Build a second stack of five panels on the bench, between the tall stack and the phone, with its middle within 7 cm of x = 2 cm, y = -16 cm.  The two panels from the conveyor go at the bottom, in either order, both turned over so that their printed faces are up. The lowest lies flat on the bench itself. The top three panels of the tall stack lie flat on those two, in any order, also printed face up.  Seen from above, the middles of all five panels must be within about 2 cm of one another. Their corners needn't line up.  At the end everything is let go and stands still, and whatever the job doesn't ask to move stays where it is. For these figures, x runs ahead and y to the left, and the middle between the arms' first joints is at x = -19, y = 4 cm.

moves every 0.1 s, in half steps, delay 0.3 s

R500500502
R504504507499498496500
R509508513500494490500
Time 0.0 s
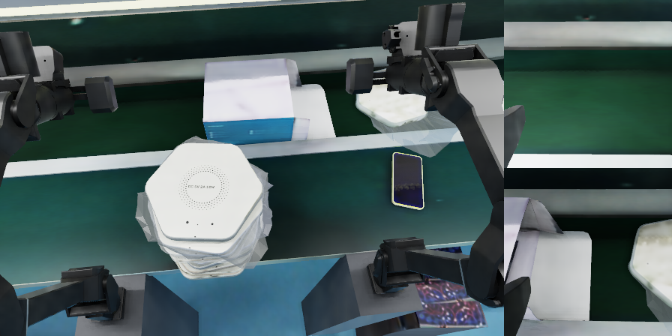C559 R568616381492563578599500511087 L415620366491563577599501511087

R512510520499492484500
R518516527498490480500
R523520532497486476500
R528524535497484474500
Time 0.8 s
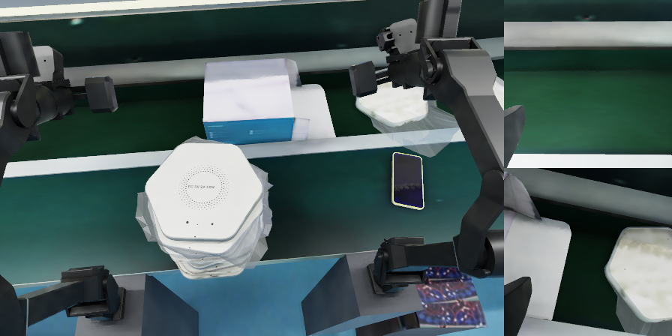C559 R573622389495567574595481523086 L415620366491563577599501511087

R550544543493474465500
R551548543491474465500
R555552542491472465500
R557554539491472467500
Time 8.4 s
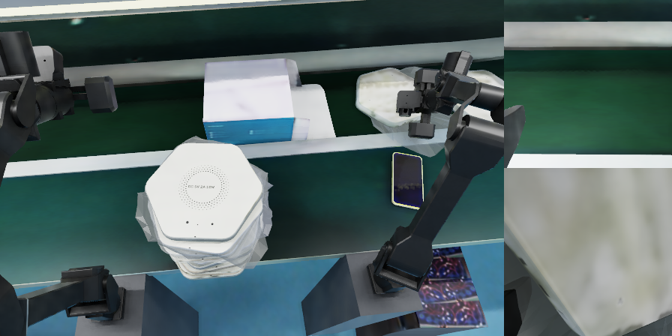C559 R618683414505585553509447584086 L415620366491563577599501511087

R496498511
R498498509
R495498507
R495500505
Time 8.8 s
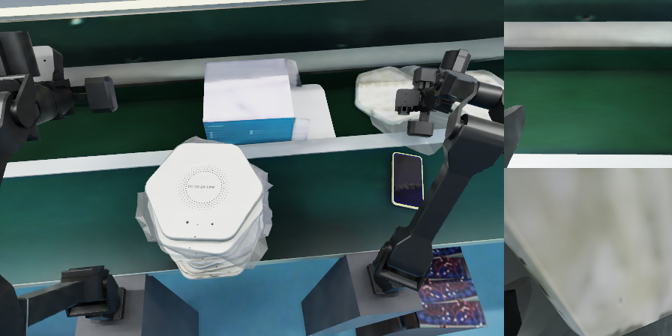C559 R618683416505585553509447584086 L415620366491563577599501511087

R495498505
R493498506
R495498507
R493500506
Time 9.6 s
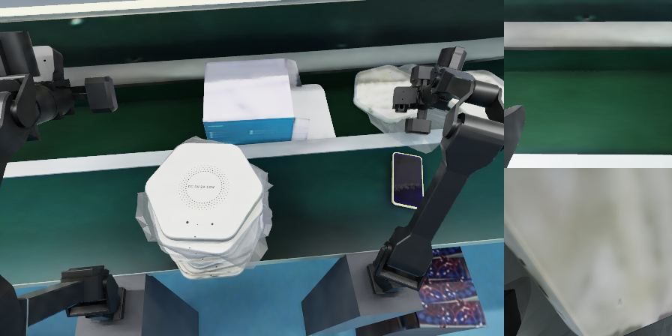C559 R617683417506585552510447584087 L415620366491563577599501511087

R496500503
R496500503
R496500503
R495500503
R495500503
R496500503
R495500503
R495500503
R495500503
R496500503
R495500503
R493488506504498501500
R493478506
R493470506504498501500
R497462507506500499500
R497464507508500498500
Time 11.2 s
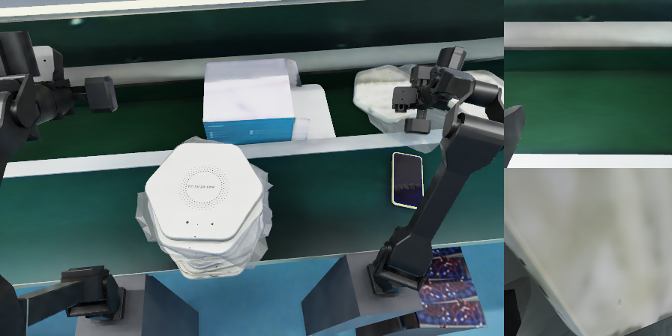C559 R616682417506585553510447584087 L415620366491563577599501511087

R498462509508500500500
R497472507506500501500
R497468507508498498500
R498466509510498498500
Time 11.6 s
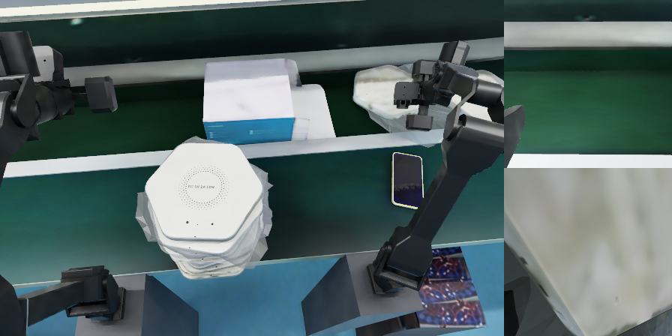C559 R615677417506584554510446583088 L415620366491563577599501511087

R500468508508500498500
R497470507510500500500
R495466507514498499500
R497470507512498500500
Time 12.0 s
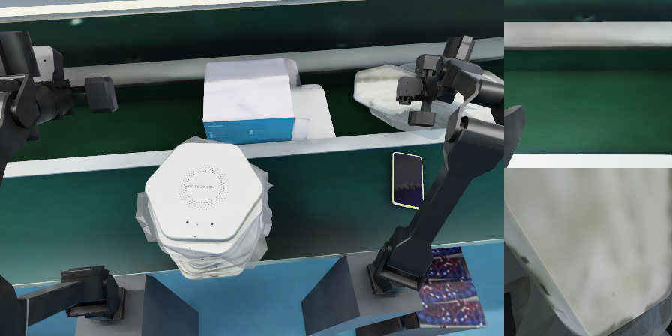C559 R615673418506582557510443582088 L415620366491563577599501511087

R495470507510498498500
R498468509512500498500
R496464509514500499500
R496466509512498500500
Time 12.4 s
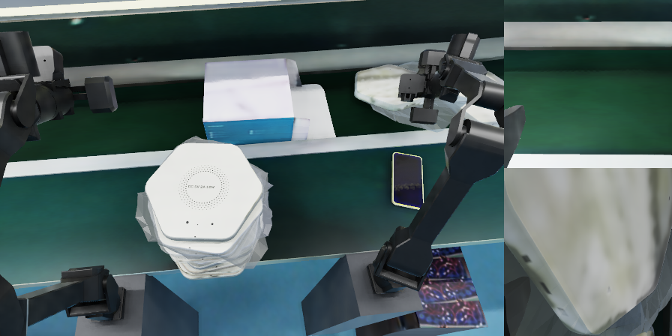C559 R615668418506579562509438578088 L415620366491563577599501511087

R494468509514498499500
R494466509516500499500
R494468509516500499500
R494466509516498499500
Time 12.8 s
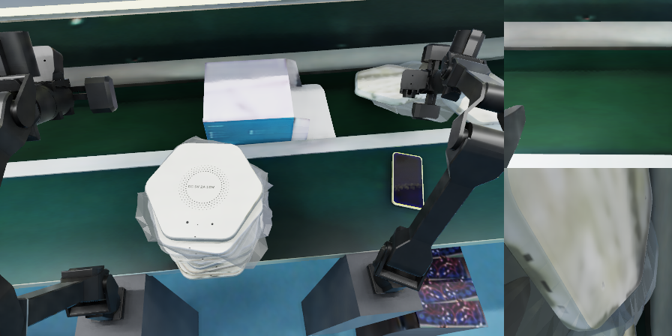C559 R615662418507574567509433573088 L415620366491563577599501511087

R492468510518498498500
R492470510520498498500
R492472510522498498500
R492472510522498498500
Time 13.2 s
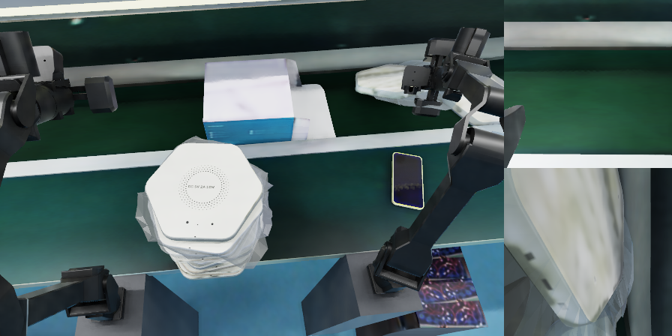C559 R615656419508567574508426566088 L415620366491563577599501511087

R489474506524498497500
R489478504526498499500
R489484504530498498500
R488484502530498498500
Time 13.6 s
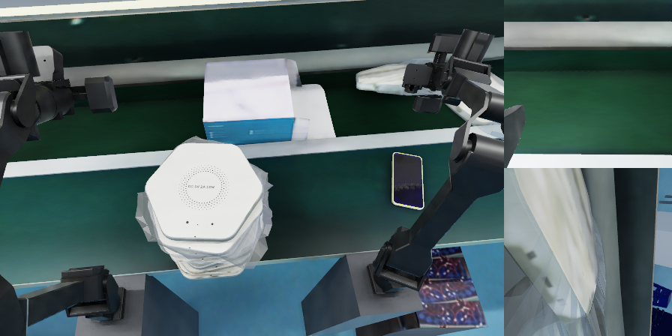C559 R614651420510557582507418556088 L415620366491563577599501511087

R500500500500500500500
R500500500500500500500
R498498513
R501500514
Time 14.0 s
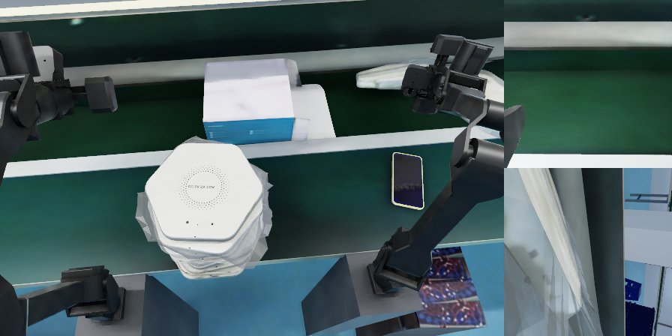C559 R614647419511543590506410542087 L415620366491563577599501511087

R502524508
R497524505
R491518504
R488514502
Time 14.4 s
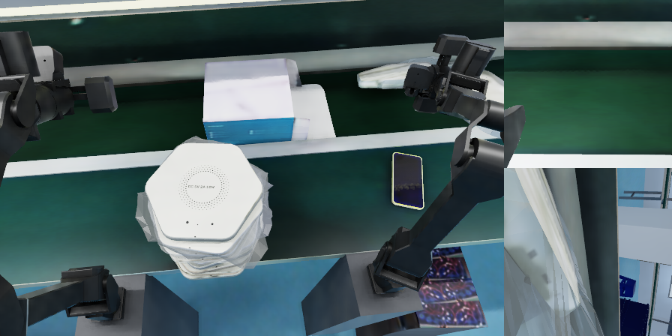C559 R615646420512540591505408540087 L415620366491563577599501511087

R488510500
R488512500
R487514498
R489510498
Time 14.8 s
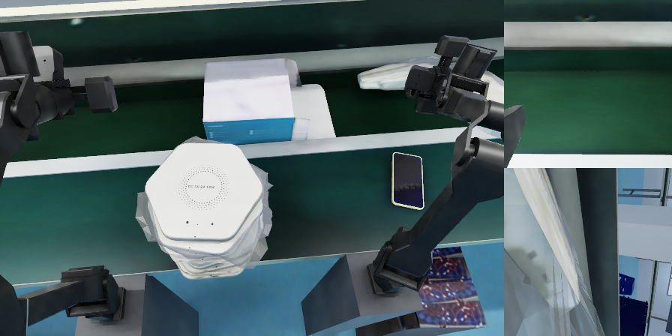C559 R617647419513539591505408539087 L415620366491563577599501511087

R490508500
R495514503
R496512503
R495510503
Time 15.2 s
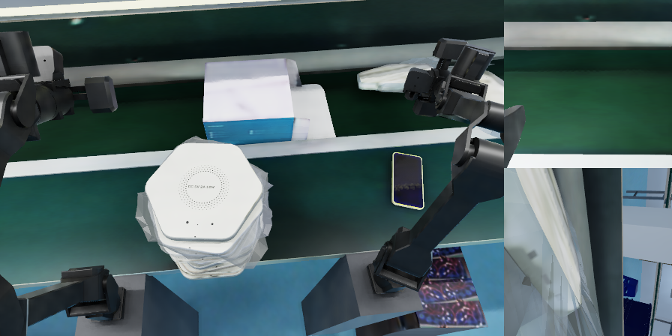C559 R616649418512541590505409541087 L415620366491563577599501511087

R491508504
R491506506
R483506507
R478506511
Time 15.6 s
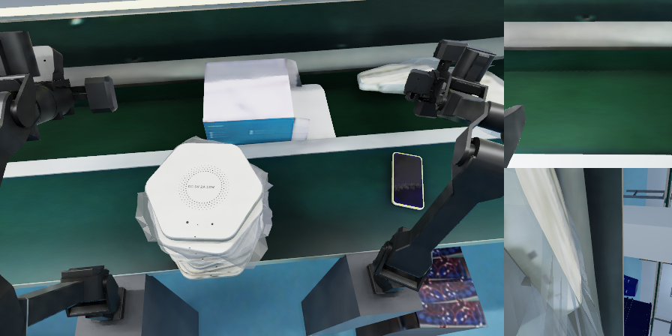C559 R617649418513541590505409540087 L415620366491563577599501511087

R476502511506496501500
R478498511512494500500
R478496511516494499500
R480496512516494501500
R482496512516494501500
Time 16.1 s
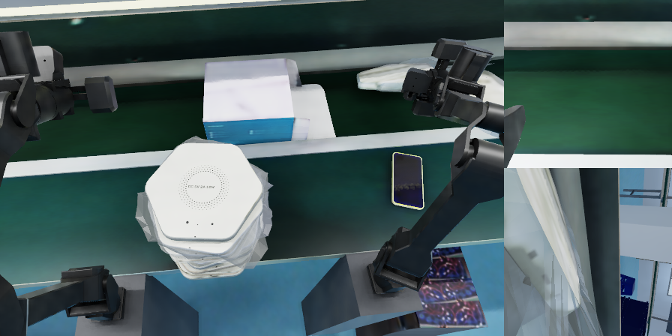C559 R615648418513539591505408539087 L415620366491563577599501511087

R484500509514494499500
R486502503520496498500
R488504500524498499500
R489504498526498499500
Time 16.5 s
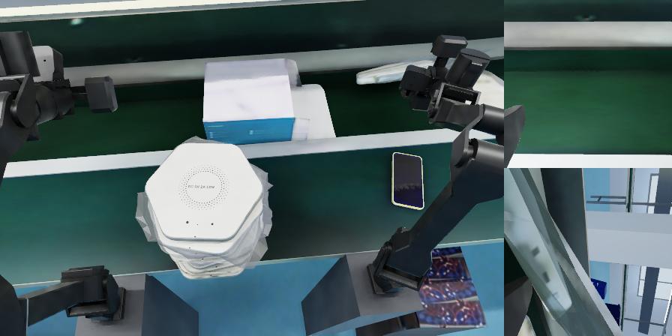C559 R612642420511523597502403523086 L415620366491563577599501511087

R489504498528498498500
R491506496528498498500
R495484495534500495500
R497490495532500496500
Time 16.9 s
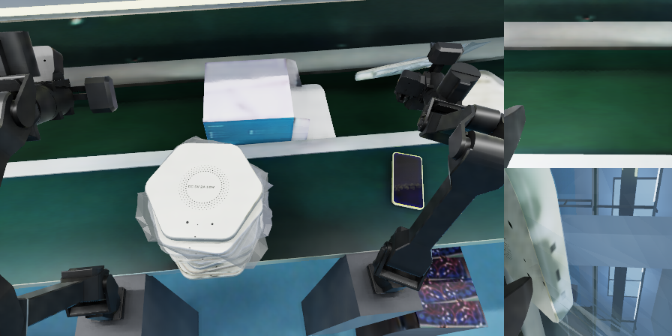C559 R611642420510508599500400508085 L415620366491563577599501511087

R495494495530500496500
R496498501518500498500
R497502505
R499502506
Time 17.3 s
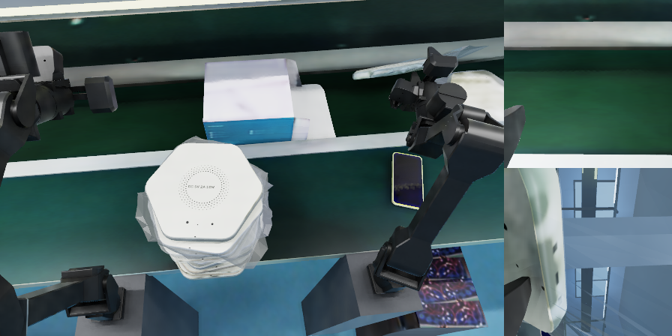C559 R609643419509485599498401486087 L415620366491563577599501511087

R499504506
R501502504
hold
hold
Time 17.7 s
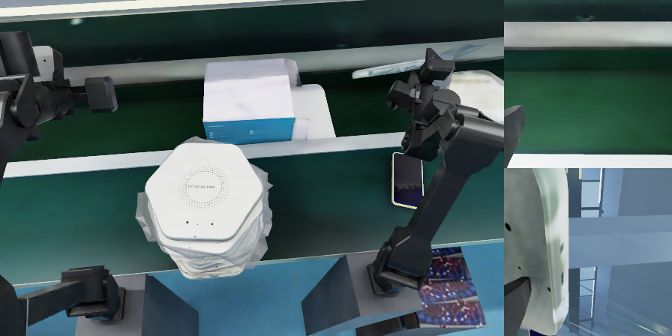C559 R609644419509480598497402481087 L415620366491563577599501511087

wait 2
R501504504487500498500
R498510509477498497500
R502510508474498493495
R500512508474496493495
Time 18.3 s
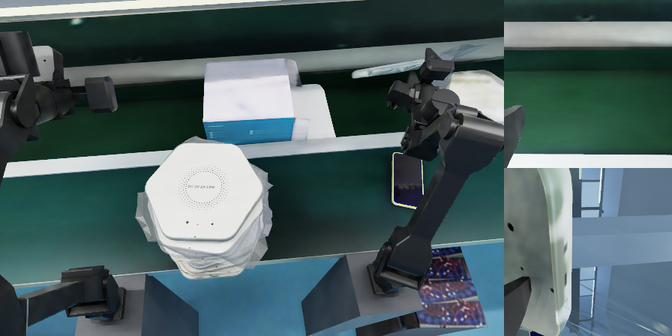C559 R609644420509481598498402482087 L415620366491563577599501511087

R500512508472498493500
R502512508472498493500
R500514508472498493495
R500518508472498493495
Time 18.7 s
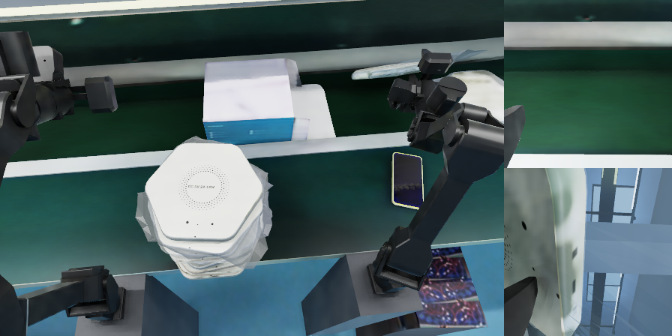C559 R609647421507497600495400498080 L415620366491563577599501511087

R500522508472498493490
R500526508472498493491
R500528510472498493486
R500526508474498493492
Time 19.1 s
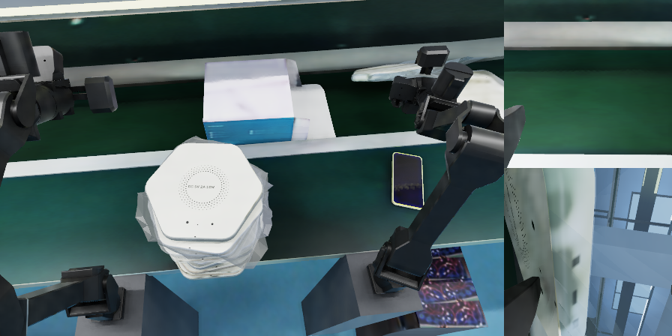C559 R608650423505517598491402517076 L415620366491563577599501511087

R499516504483498495500
R499518504483500495495
R499520504481500496487
R499520504483498497500
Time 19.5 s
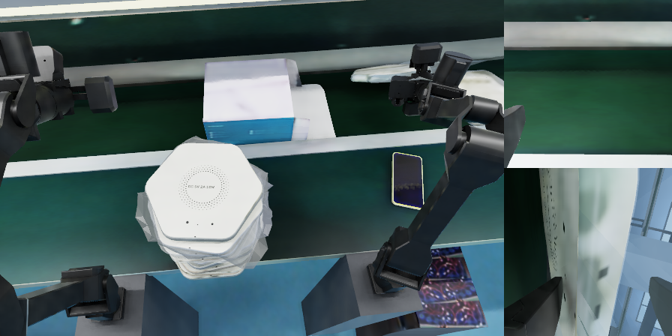C559 R608655425505535594486407535050 L415620366491563577599501511087

R501516504483498495490
R498516502483498495489
R500514502483500495500
R504514499491500498483
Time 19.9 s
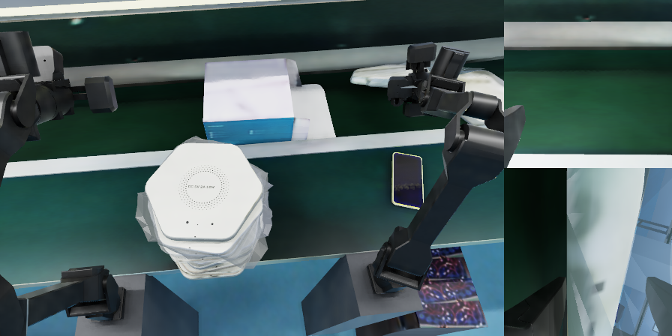C559 R608659426505546588483413546046 L415620366491563577599501511087

R504510497498500498481
R503510495
R499508496
R499506496498500500481
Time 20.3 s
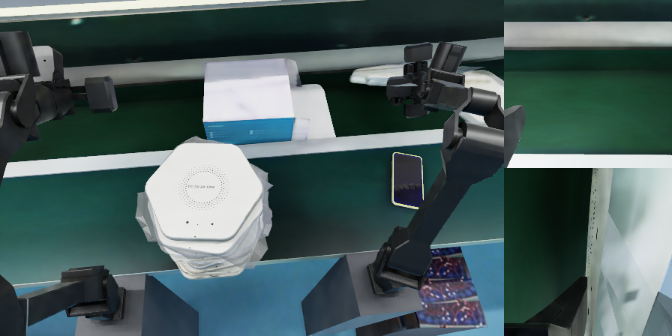C559 R608662426506555583481419555021 L415620366491563577599501511087

R500504500498500500481
R500502500500498500483
R500502500500498500484
R500502500500500500484
